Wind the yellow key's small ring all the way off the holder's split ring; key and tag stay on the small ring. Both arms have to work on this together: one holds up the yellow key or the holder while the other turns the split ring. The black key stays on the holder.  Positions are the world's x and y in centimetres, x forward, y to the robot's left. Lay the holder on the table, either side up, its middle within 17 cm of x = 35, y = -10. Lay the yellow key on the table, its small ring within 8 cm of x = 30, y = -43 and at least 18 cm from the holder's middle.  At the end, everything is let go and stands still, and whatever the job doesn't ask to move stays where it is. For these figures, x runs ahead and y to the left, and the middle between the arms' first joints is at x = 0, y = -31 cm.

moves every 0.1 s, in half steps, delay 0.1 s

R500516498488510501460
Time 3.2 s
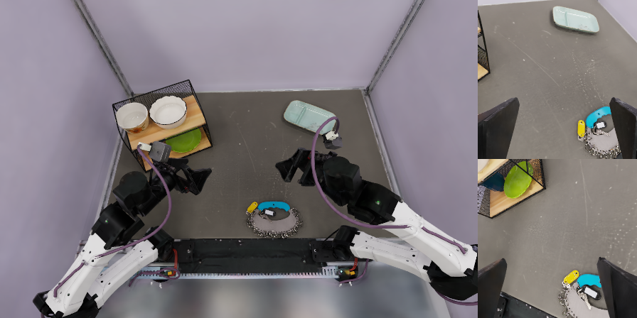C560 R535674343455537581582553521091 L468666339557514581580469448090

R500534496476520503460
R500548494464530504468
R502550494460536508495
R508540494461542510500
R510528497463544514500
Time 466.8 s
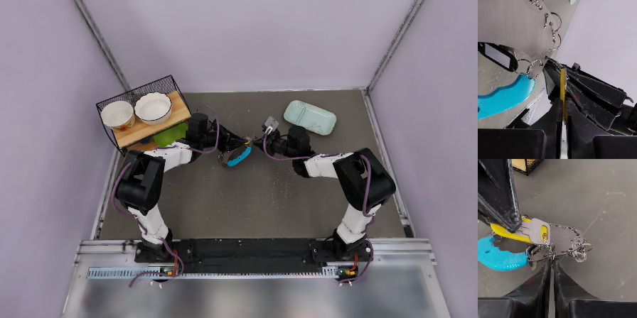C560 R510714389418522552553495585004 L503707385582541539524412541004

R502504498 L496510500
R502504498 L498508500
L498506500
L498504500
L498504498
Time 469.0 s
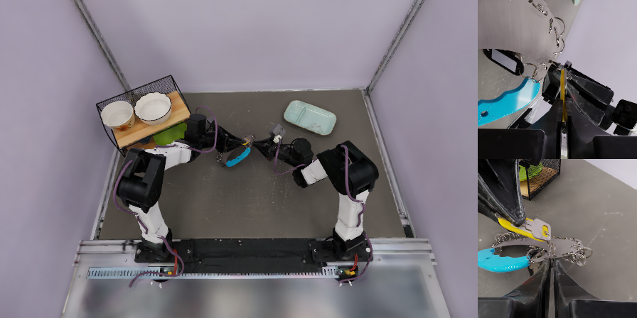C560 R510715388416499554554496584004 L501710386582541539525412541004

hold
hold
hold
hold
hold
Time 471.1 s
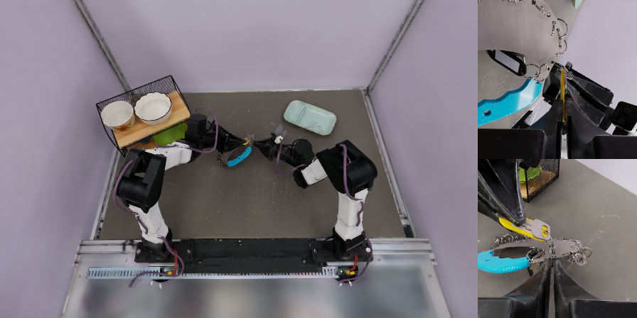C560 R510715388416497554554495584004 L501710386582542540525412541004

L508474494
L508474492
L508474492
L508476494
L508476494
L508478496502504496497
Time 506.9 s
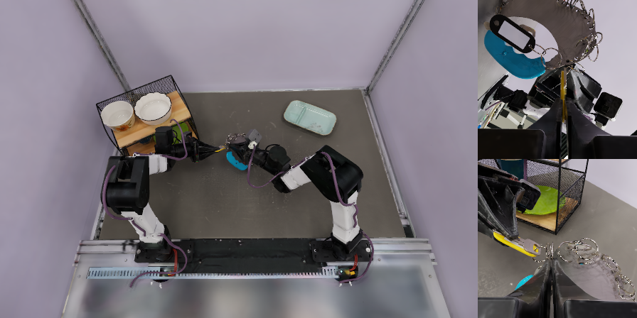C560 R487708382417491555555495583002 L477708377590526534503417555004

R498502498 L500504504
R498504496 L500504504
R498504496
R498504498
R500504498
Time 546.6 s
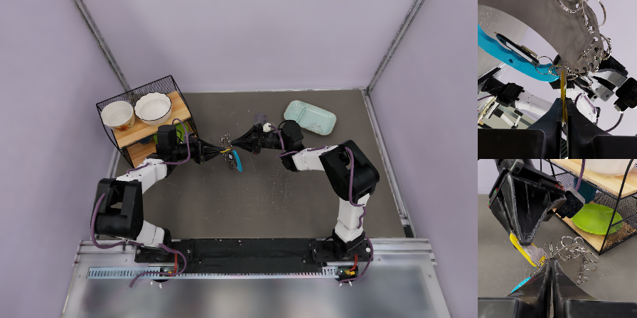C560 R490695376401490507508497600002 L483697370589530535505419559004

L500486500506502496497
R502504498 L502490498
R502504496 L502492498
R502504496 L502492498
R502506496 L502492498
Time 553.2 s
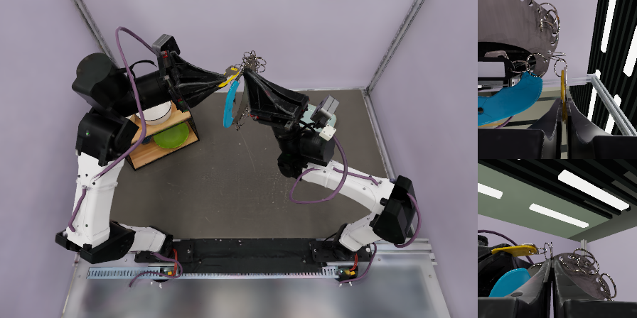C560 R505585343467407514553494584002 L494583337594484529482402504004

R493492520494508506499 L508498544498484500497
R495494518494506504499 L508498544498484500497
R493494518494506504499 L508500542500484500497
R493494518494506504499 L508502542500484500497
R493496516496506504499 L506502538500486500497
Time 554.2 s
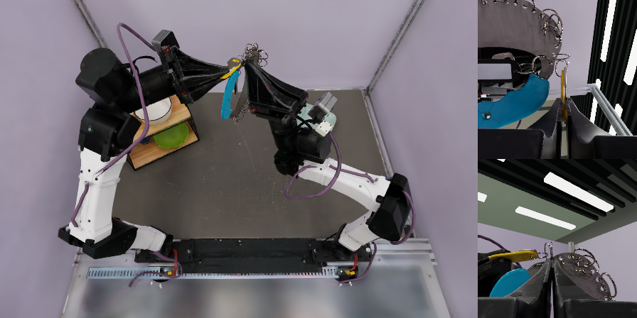C560 R506584347472406520558499581002 L495583341592484535482402503004

R494500492502496496499 L500502506
R494500492 L500502504
R496500492
R498500492
R498500492 L498494496
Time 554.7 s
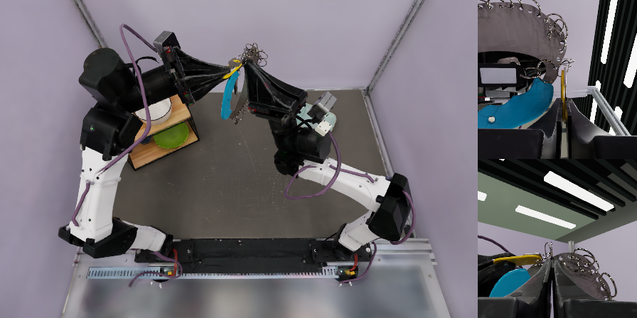C560 R505584347471406520558499581002 L495584342592485536483402504004

R500500492 L498494496
R500498494 L498494496
R500500496 L498496496
R502500496 L498498496
R502500496 L498498496
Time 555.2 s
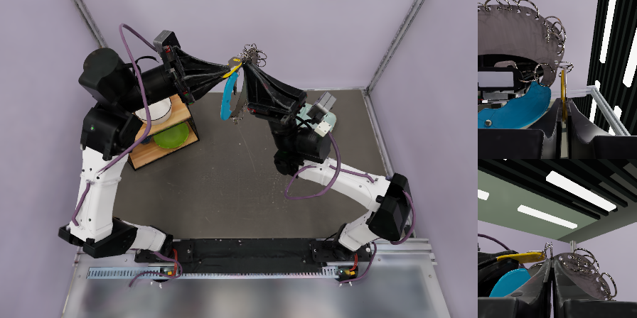C560 R505584347470406519558498581002 L495583342592484535482402504004

hold
hold
hold
hold
hold
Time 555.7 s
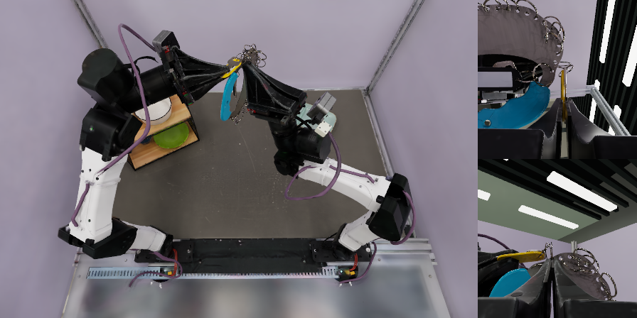C560 R505584346470406518557498582002 L495583342592484535482402503004

hold
R500504504
R498504504
R498504504
R500502504
R500502504
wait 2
R500502504
R500502502 L500502500
R498508504498498500499 L498506502498498502497
R496512506496496502499 L498510504494496502497
R493520510492494502499 L496518506490494501497
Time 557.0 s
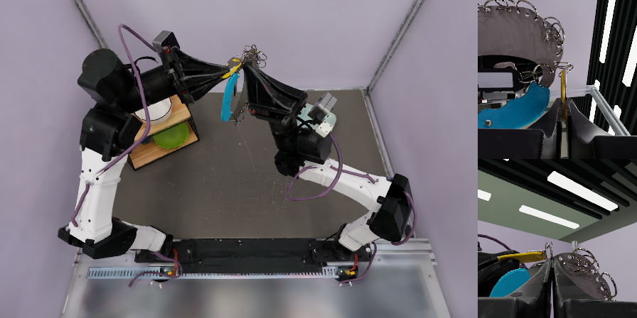C560 R505584346470406519557498582002 L495583342592484535482402504004

R491526512488490503499 L494526508486490503497
R485536515482488503499 L489534513480486505497
R485542517480486505499 L489540517476484505497
R485544517476484507499 L489548523472482504497
R487546519475484511499 L489554525468480506497
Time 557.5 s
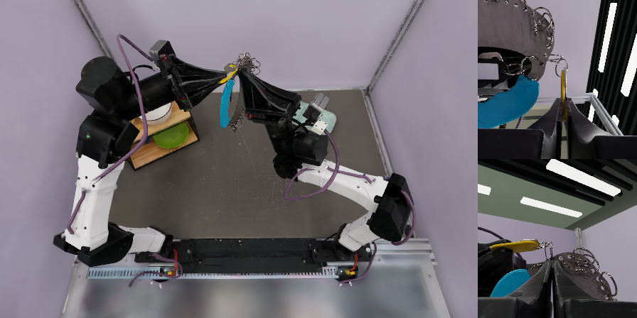C560 R502591349467409525552505585002 L493587342590488541483402509004

R489544519473482513499 L488554527468480508497
R491544518473484515499 L486554527468480508497
R487548519473484515499 L486558527466482508497
R485550519473484515499 L486560527464482508497
R485550521473484515499 L487558525464482508497
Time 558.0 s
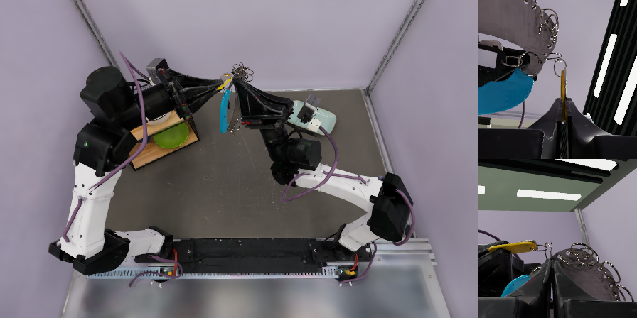C560 R500600352467413538544522587002 L491595345585498552484404522004

R483554523473484515499 L487558525463482510497
R481554523471484514499 L487560523463484510497
R481554523471484514499 L487560523463484510497
R481554521471484514499 L485558523465484510497
R483554521473486515499 L485556523465484510497
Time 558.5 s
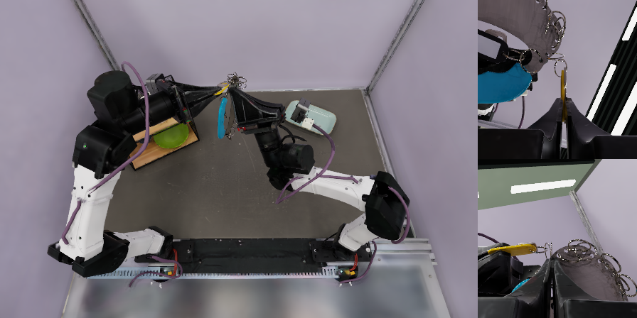C560 R497609356468419550534539585002 L489603349580512559485409538004

R487540517479490513499 L487542519473488509497
R487538515481492511499 L487538517474490507497
R489532515483492511499 L489534517476490507497
R489534513483494511499 L491530518478492507497
R487534513485494509499 L491528518480492505497
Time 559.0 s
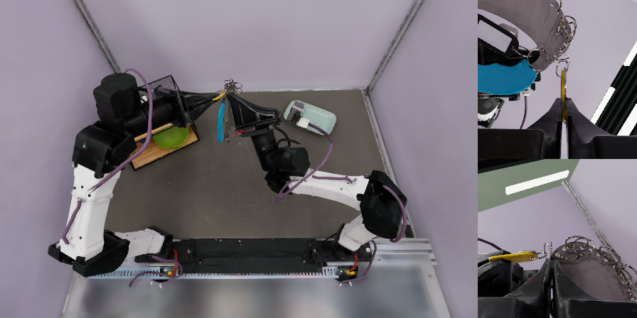C560 R495616359468425558526552581002 L487611351574524562486414550004

R485532513486494507499 L491524518482492505497
R487528511488496507499 L491522516484494505497
R489524509490496505499 L493518514486494505497
R487526509490496505499 L493516514486494503497
R485528509490496503499 L493516514486494503497
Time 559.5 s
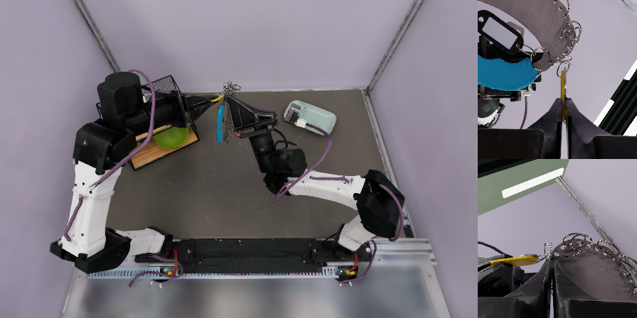C560 R494619360469428562522558578002 L486614353572530563487418555004

R485526509492498504499 L495514512488496503497
R486522507494498502499 L495510512492496504497
R488520507 L495508510494498502497
R490516505 L496506508494498502497
R490514503 L496504508
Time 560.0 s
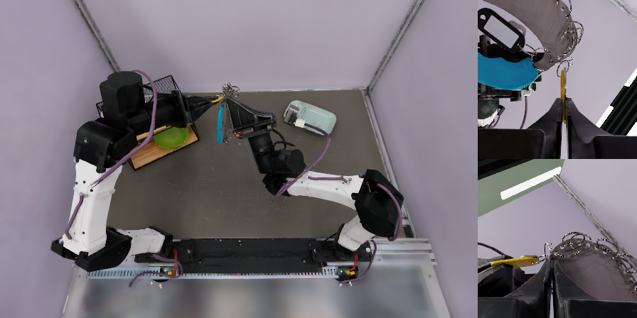C560 R494621361470430564520561576002 L485615353571533562487419558004

R490514503 L498504506
R492512504 L500502506
R496506502
hold
R504494496
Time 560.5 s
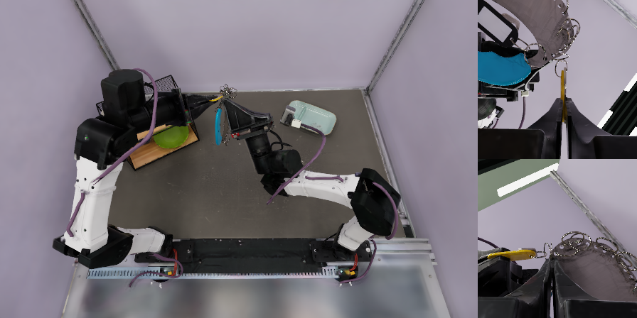C560 R492623361469431565521562576002 L485616355570535562487421559004

R504494496
R502496498
R502496498
hold
hold
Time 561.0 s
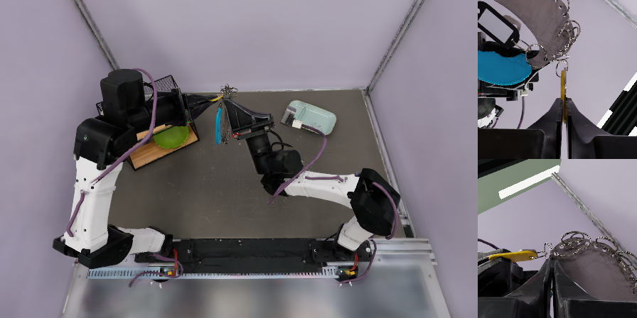C560 R492623361470430565520562576002 L485616354570535562487421560004

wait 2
R500500500 L500500500
L500502500
R498506502498500500499 L498506502498498500497
R496510504496498502499 L498510504496498502497
R492522506492496504499 L494520506492496504497
R489532509488494505499 L491528510488494505497
R485546513482494507499 L489540513481492509497
R485554519477492509499 L489550517477490511497
R485562521473492511499 L487556521473490513497
R485564523471492512499 L483558521473488515497
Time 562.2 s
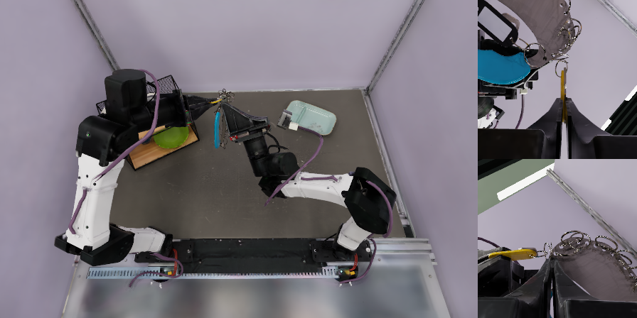C560 R490628362469434569515568572002 L484620356567542561488426566004

R483566523471492514499 L481558519473488515497
R483566521471492514499 L481560517473488515497
R485568521471492516499 L481562517473488517497
R485570521471492514499 L481562515473490517497
R485572523471492516499 L481564515473490517497
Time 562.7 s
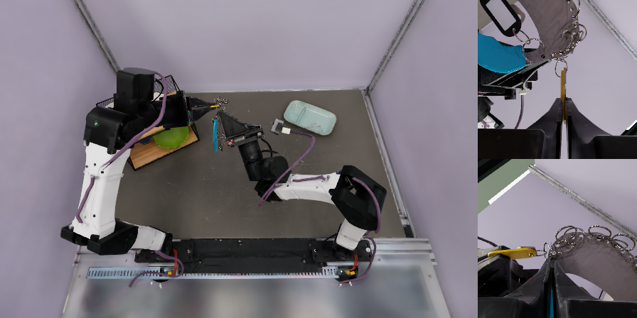C560 R487640365470444577507579561002 L481630360560556557489436576004

R485574523471492516499 L481566515473490517497
R485576523471494516499 L481566515473490517497
R485578523469494514499 L481568515473492517497
R485580523469494514499 L481570515473492519497
R485582523469494514499 L481570515473492519497
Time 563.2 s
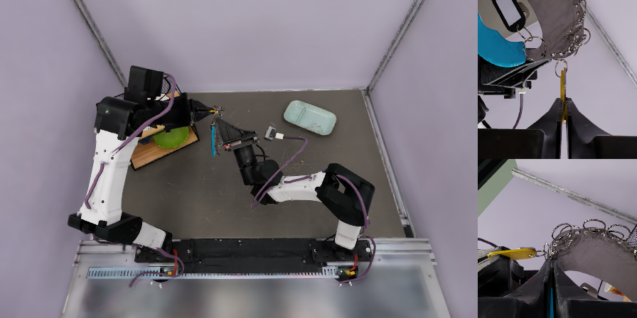C560 R484652368471453583496588548002 L479641365553569549489448585004

R489564517475496511499 L484554507479494515497
R489562517477498509499 L484550507481496515497
R489558515480498507499 L484546503483496515497
R489558515480498505499 L484546505483496515497
R489556515482498503499 L486544505485496515497
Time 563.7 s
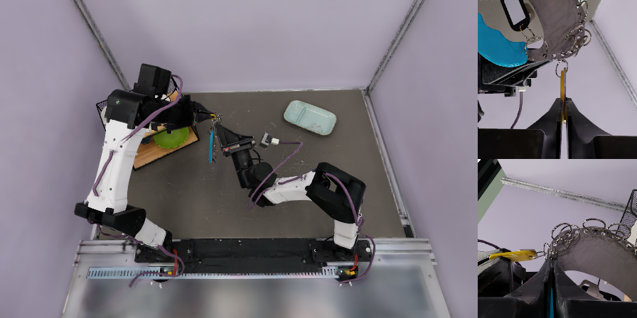C560 R482661371472461588487592537002 L478649368547578542489458590004

R491550514484500503499 L486538501487498513497
R491544512486500501499 L486532499489498511497
R493542512486500501499 L486530497489498511497
R495536512488500499499 L488524497491500510497
R495538512488502499499 L488526497491500510497
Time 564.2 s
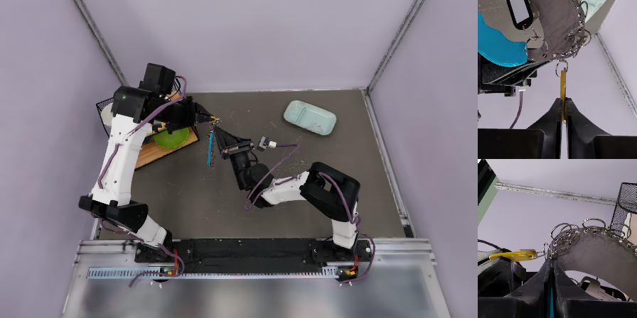C560 R481666371472465589482593531002 L477654369543582538489463592004

R493540512488502497499 L488528497491500510497
R493538512488502497499 L488526497493500510497
R495534512490502495499 L488522495493500510497
R495532512490502495499 L488520495493500510497
R495532512492502494499 L490520493495500510497
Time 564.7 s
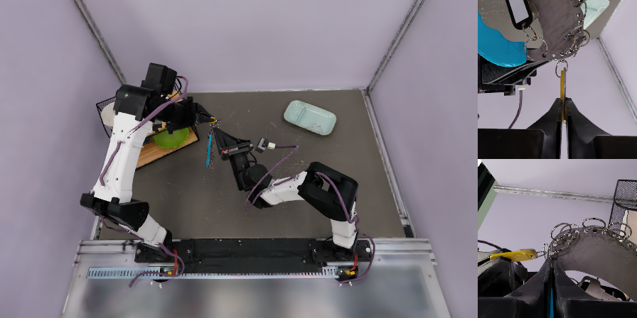C560 R480668372472467590480594528002 L477656370542583536489465593004

R495530510492502494499 L490518493495500510497
R497526510494502494499 L490514493496500508497
R497526510494504494499 L490514493496500508497
R497524510494504494499 L492512494498500506497
R498520508494502494499 L494508494
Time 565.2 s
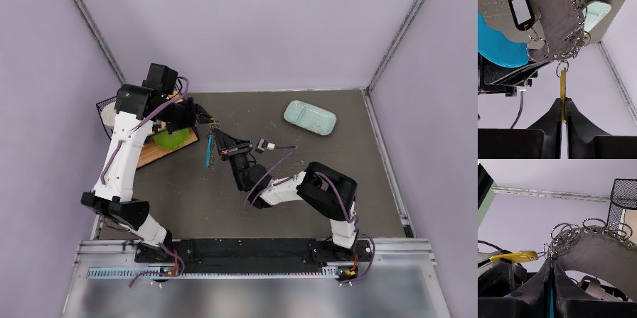C560 R480669372472468590480594527002 L476657370540585535490466594004

R500516506496502494499 L496504494
R498512504496502496499 L498500496
R500508504 L500496494
R502506502 L500494494
R502504502 L500494494
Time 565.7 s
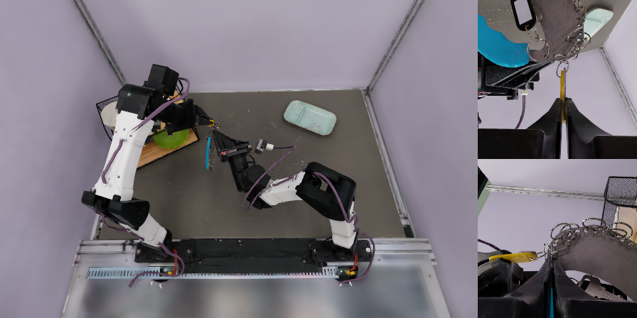C560 R479671372471470591482595526002 L475659370538586534491467594004

L502492494
L502490496
L502488496
L502488496
L502490496
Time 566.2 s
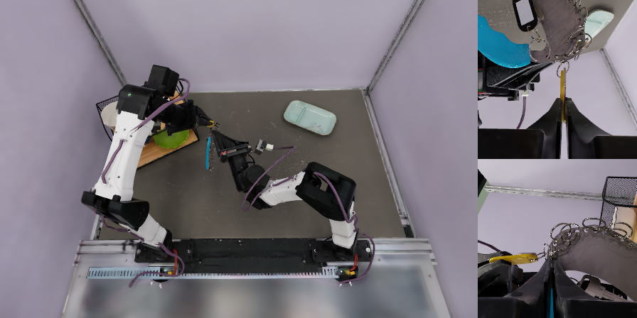C560 R479671372471470591481595525002 L475660370538586534491467594004

L502490496
L502490498
R502502504 L502492498
R502504504 L502494500
R502504504 L504494500
R502504504 L502494502
R502504504 L500496502
R500504504498504496499 L498498504502502496497
R500502504498506494499 L496500506502502494497
R500500506498510494499 L494502508505502490497
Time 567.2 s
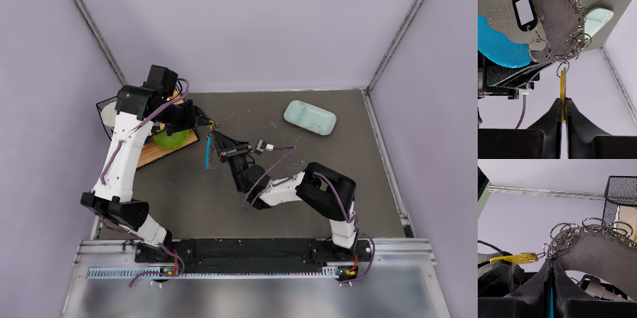C560 R479671372471469591480595526002 L475659369539586534491467594004

R498500506496516492499 L491504512505502486497
R496500508495520488499 L487504513507504482497
R496500508493524488499 L487506517507504480497
R495502510493528486499 L489508519507504478497
R497504510493530486499 L491508522507504476497
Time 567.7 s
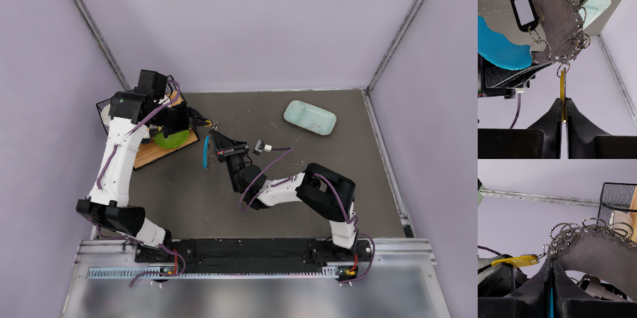C560 R478671372476473593487596525002 L472659370548580536488466593004

R497502510493530486499 L491506522507504476497
R500500508491530485499 L493506520505504474497
R500498508491530487499 L495504520503504474497
R500498506491530487499 L495504520504504472497
R500498506491530487499 L495506520502504472497
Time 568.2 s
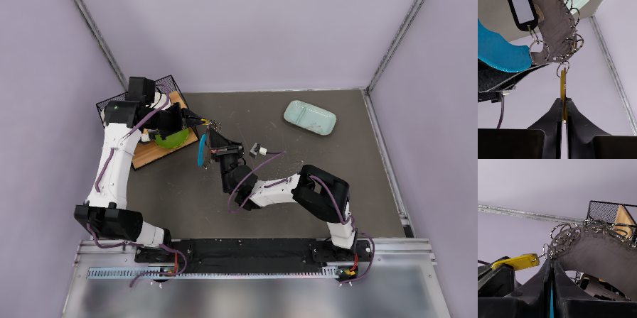C560 R477671373489478597498598522002 L470660372559572538483465592004

R500498506491530487499 L495506518500504472497
R500496506491528487499 L497504518498504472497
R498494506491528489499 L497504518498504472497
R498494504489528489499 L497504516496502472497
R498494502489528489499 L495506516494502470497
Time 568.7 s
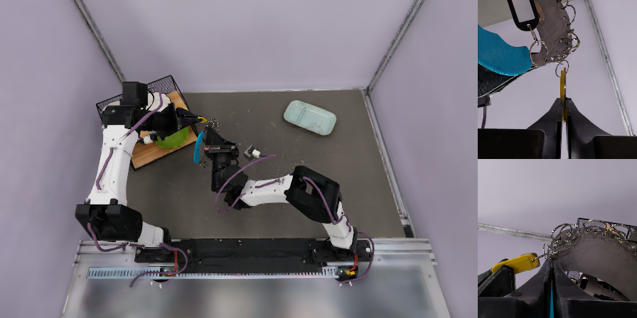C560 R475671375503484599508598516002 L468661374568562538479467592004

R498494502489526489499 L495506516492500471497
R496492500489524489499 L495504516490500471497
R498492500490522493499 L497502514489500473497
R500490498492518496499 L497502514487500473497
R502492496494514498499 L499504512487500477497
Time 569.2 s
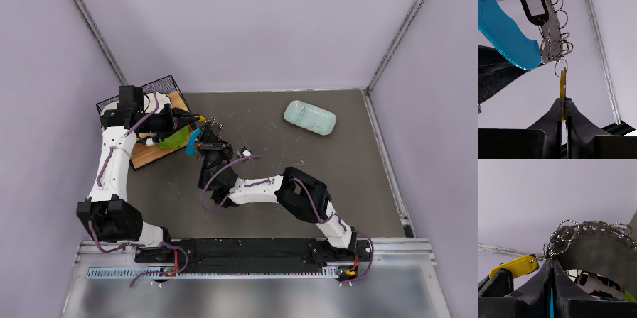C560 R474671376517490598517598507002 L466661376575554538474471592004

R502494494496510498499 L501506512489502479497
R502494494498508500499 L501506512489502483497
R500496494 L501506512491502485497
R500496494 L501508512491500487497
R500496494 L501508512491502487497
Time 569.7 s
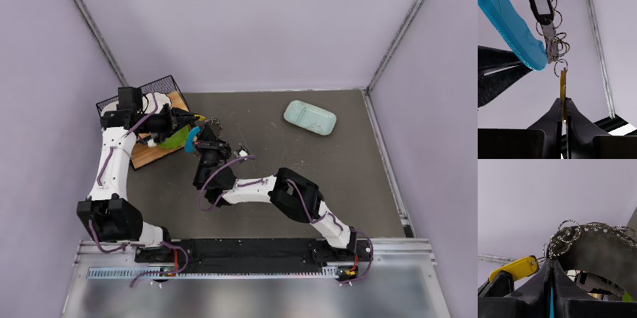C560 R474670376523491597519598505002 L466661376577551537473474593004

R500498496 L501510512491502487497
R498498496 L499508512492500492497
R498500496 L499510512492500494497
R496498496 L497510510
R496496498 L498506506
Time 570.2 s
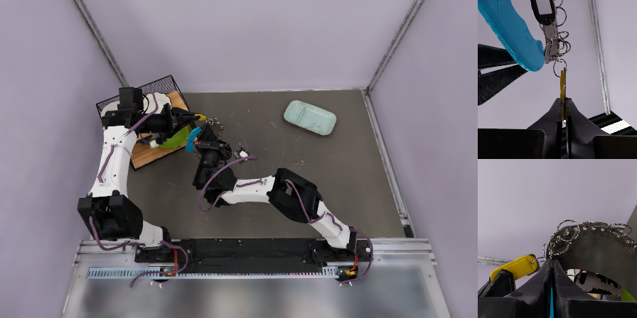C560 R475670376524492597519598503002 L466661377580548535472479594004

R496494498 L498504504
R496494498 L498504504
R496494498 L498504502
R498494498 L498504502
R498496500 L498504502
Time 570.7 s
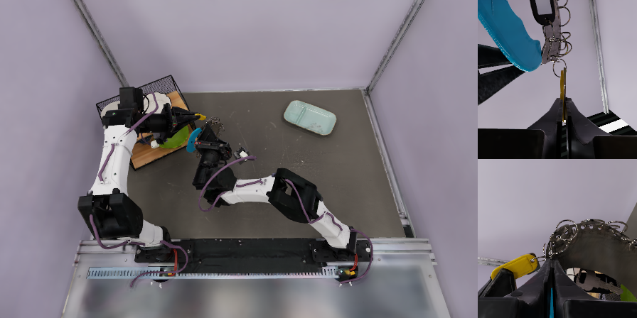C560 R475670376525492597519598503002 L466661377581547534472479594004

L498504502
L498504502
L498504502
L498504502
L498504502
L498504502
L498504502
L498504502
L498504500
L498504500
L498504500
hold
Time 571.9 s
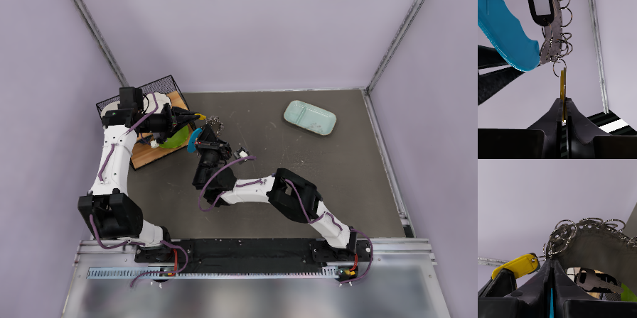C560 R475670376525492597519598503002 L466661378581548535472479594004

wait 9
L500500500
hold
R500496500502498504499 L500498500502500506497
R498496502504498508499 L500496500503498510497
R496494504505498512499 L502492502505496516497
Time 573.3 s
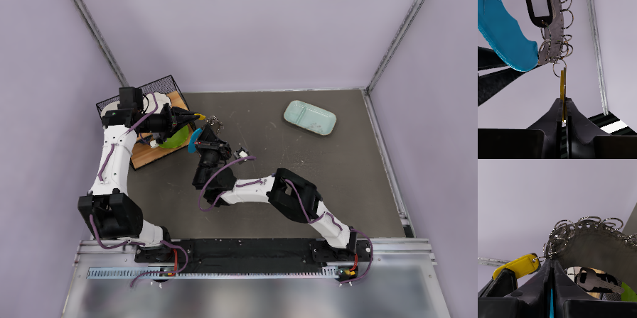C560 R474670376525492597518598503002 L466662378580549536471479593004

R496490506509498517499 L502486502507496522497
R494488506511496523499 L504480502510496529497
R492488508513496525499 L506476502514494533497
R491490510515496527499 L506480504514494535497
R491490514515496527499 L504482504514492537497
